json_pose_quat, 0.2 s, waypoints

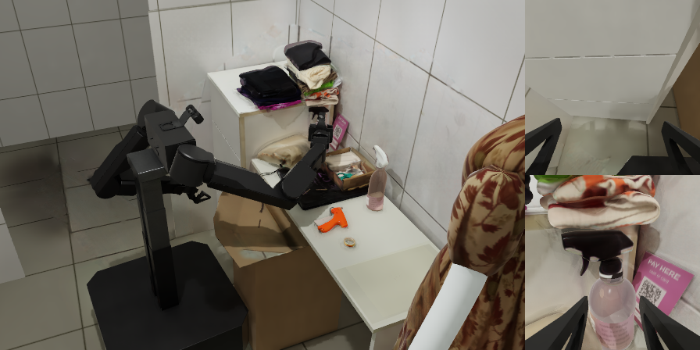R 775 -11 167, 57 82 -6, 82 -57 0, 50. L 317 264 -204, 85 8 -52, 0 -99 -15, 100. Base. Camera -336 -1623 1239, 38 73 -56, 89 -46 0
{"right": {"position": [0.775, -0.011, 0.167], "rotation": [0.318, -0.646, -0.336, -0.607], "gripper": 0.050}, "left": {"position": [0.317, 0.264, -0.204], "rotation": [0.067, -0.871, 0.037, -0.486], "gripper": 0.100}, "base": [0.000, 0.000, 0.000]}

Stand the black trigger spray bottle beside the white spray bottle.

{"right": {"position": [0.785, 0.015, 0.165], "rotation": [0.323, -0.642, -0.340, -0.607], "gripper": 0.049}, "left": {"position": [0.317, 0.263, -0.204]}}
